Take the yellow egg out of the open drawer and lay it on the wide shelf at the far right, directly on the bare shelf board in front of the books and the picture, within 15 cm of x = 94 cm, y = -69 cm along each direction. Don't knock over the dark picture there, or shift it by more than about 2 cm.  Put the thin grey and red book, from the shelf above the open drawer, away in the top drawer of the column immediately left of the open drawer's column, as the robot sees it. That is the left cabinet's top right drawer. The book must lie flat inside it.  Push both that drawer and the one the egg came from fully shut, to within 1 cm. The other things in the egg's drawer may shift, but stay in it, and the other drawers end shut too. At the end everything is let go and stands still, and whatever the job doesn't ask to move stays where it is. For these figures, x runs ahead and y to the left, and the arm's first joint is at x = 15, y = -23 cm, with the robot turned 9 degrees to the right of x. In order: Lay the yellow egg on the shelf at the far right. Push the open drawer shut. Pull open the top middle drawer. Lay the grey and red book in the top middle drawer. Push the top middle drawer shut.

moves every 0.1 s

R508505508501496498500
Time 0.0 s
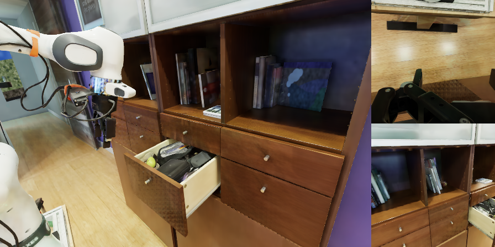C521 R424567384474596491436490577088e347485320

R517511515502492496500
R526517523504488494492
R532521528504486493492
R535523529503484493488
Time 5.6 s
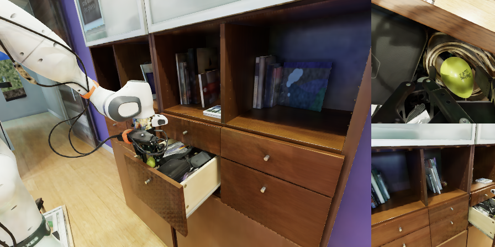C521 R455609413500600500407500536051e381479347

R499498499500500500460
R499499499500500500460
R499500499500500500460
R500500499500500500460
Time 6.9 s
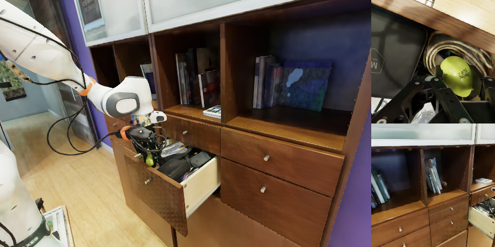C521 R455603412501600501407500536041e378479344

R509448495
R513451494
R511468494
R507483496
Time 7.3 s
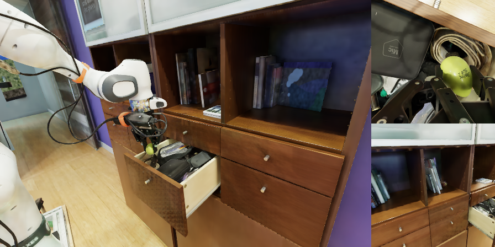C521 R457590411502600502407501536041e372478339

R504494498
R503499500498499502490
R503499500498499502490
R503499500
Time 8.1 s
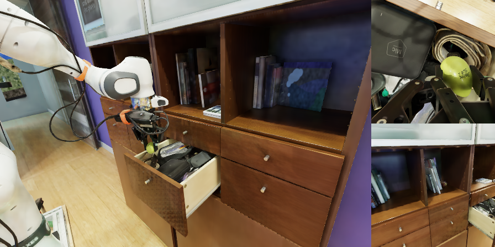C521 R458589411500600500406500535041e373478339

hold
hold
hold
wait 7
R508493495502501499490
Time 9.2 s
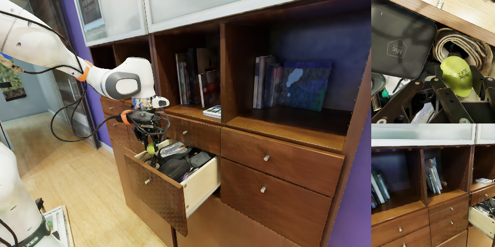C521 R459590411500600500406500535040e374478340

R517488491504502498490
R527482485506504496490
R533479482508505495490
R536477481509505495490
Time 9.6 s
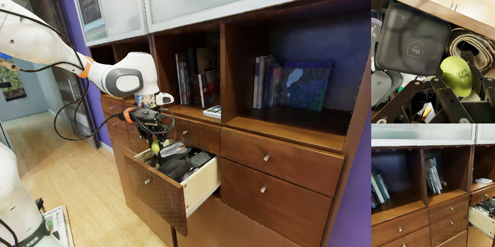C521 R466585406502600504408501538040e373479337

R537478482510505494490
R536478484510505495490
R536479486511505495490
R536479487511505495490
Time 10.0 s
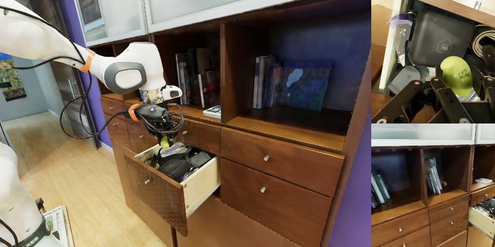C521 R477578399508599511410502543040e372479335

R537479487511505495490
R537479487511505495490
R538478487511505495490
R539478487511505494490
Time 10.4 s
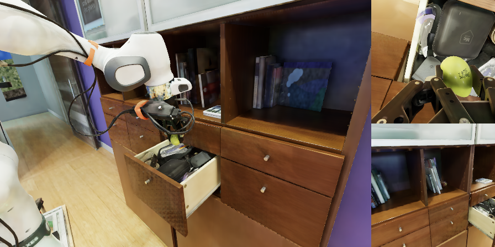C521 R487571393513597520412502547040e373479333

R540478487510505494490
R540480487510505495490
R541481488510505495490
R544482488510505495490
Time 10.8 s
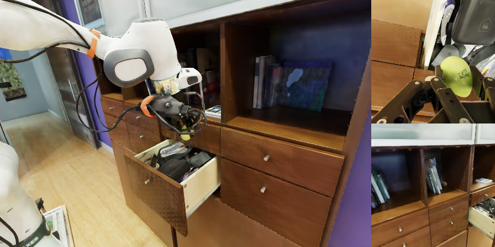C521 R497564387519594528414502551040e374479332

R547484489509506495490
R550485490509506495490
R551487492508505495490
R553488493508505494490
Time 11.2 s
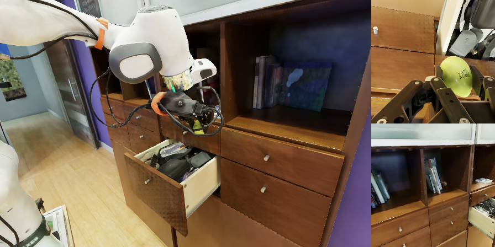C521 R509558382524590535417501555040e378479333

R554489495507505494490
R556491497507505495490
R557492498507505495490
R559494500506505495490
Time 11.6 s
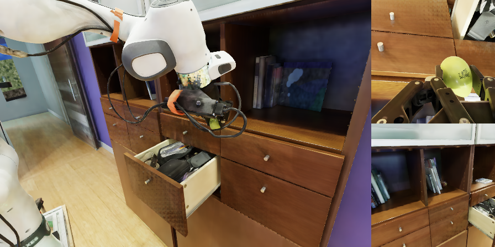C521 R521553379530586541419500559040e385480338

R559495501505505495490
R560497503505505495490
R560498504505504495490
R560500505505504496490
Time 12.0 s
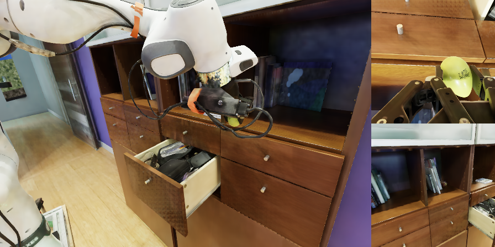C521 R536550379536582545422500562040e394482344

R560502505504504496490
R560504507504504497490
R559505509504503497490
R559506510504503497490
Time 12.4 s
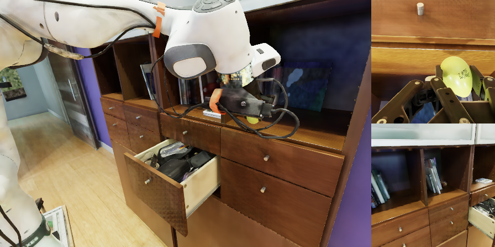C521 R550550380541578547424501565040e405486350

R559507511504503497490
R559507512504503498490
R558507513504502498490
R545507511504501498490
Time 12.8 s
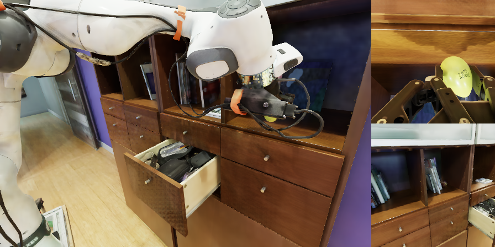C521 R564550382544576547426501567040e416492355

R542510512504501498490
R538511513504501499490
R534511513504501499490
R530513513503501499490
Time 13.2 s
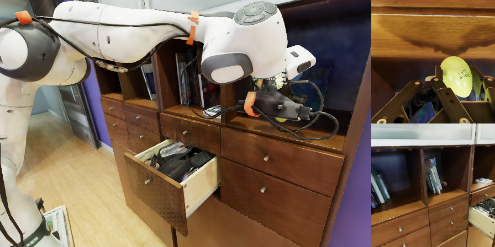C521 R572551384546575548426502568040e423498357

R525515512503501500490
R521515512503501500490
R518514511503502501490
R516513510504502501490
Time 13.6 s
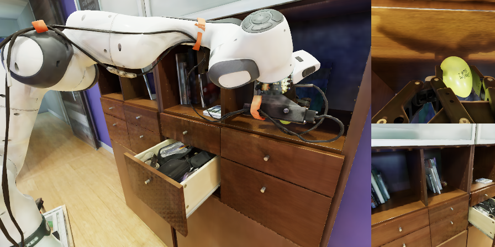C521 R576554385546575548426503567040e427502358

R515512510504502501490
R514512509504502501490
R512511508504502501490
R511510508504502501490
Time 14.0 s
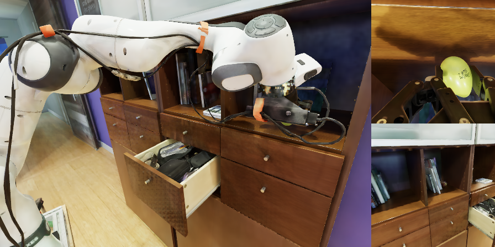C521 R578556387546575548426503567040e429504359

R510509508504502501490
R509508507504502501522
R508507506504502501522
R507506506504502501522
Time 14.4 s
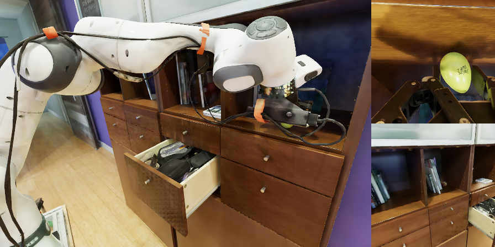C521 R579557387546574548426503567052e430505359

R507506505504503501515
R506506504503502501506
R505505502
R504502501
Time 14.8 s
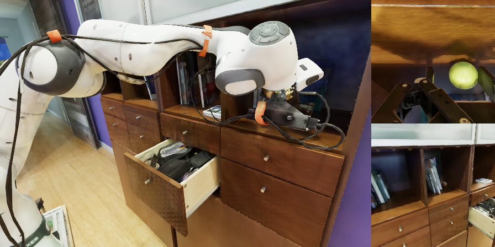C521 R580558388546573550427500568062e431506359

R502500501
hold
hold
hold
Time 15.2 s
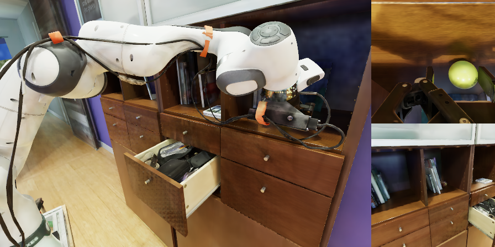C521 R581558389546573550427500568062e431507359

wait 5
R493493493
R486486487
R477479479
R468474472
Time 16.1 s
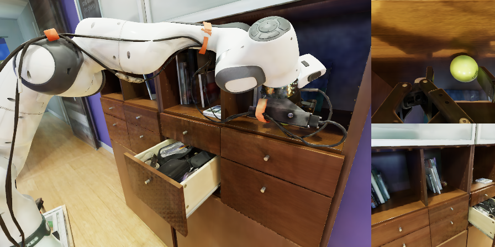C521 R580554386548572550428500569062e430505358

R457478469498499502500
R449484469497498503500
R442494473496498505500
R438502477495497505500
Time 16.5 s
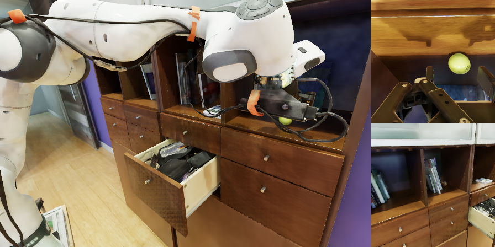C521 R572548377548574548429501570062e422496354

R435508481495497506500
R435511483495497505500
R435514483495498505500
R436515484495498505500
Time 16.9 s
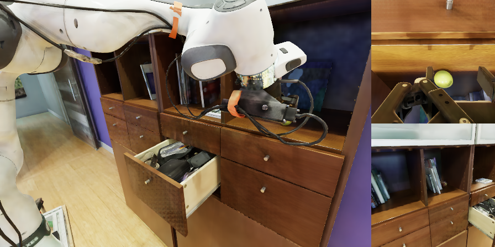C521 R558550373544578545428501569062e411489351

R436517485496498505500
R436518487496499505500
R437520489496500505500
R438521491496500505500
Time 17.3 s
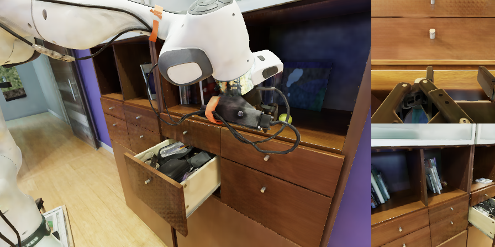C521 R544555369540582541427501569062e401484346

R439522492496500505500
R440523493496500505500
R440523493496500505495
R441523494496500505495
